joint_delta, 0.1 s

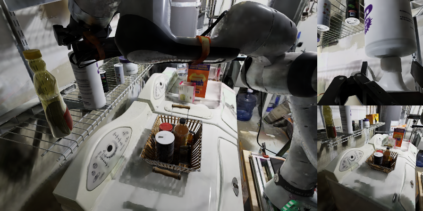R joints -1 31 38 -49 -69 103 63, 792 108 537, 68 -47 -56, 57 82 0, 66. Camera 412 538 650, 24 -80 -54, -96 -29 0

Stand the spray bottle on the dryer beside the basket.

R509506491510498500496461
